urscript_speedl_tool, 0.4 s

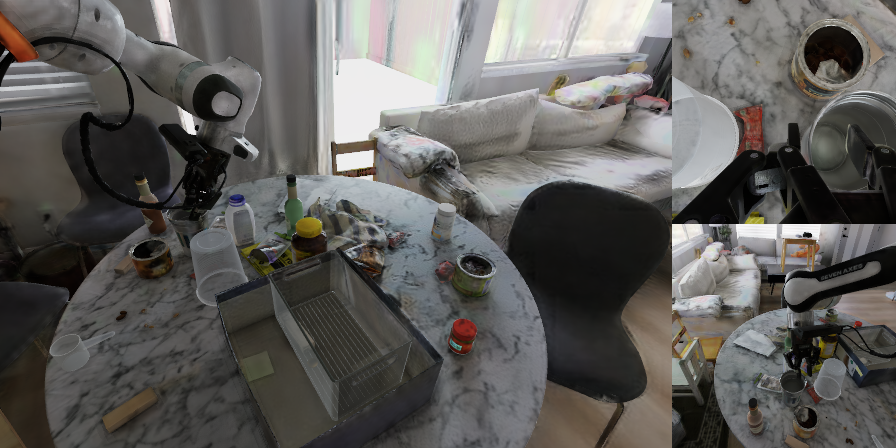R -330 441 675, -44 86 -26, -64 -9 76, 40. Camera 583, 1 57 82, 100 -1 0

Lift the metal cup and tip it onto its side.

speedl(in_tool([-0.022, -0.004, 0.034, 0.00, 0.00, 0.00]), a=5)
rq_move(139)
